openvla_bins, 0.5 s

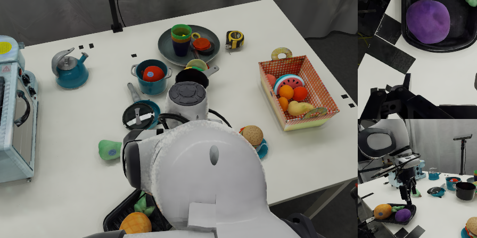R 17 135 880, 1 54 84, -75 -55 36, 87. Camera 926, 0 -57 -82

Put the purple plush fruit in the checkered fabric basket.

109 148 116 122 122 121 250
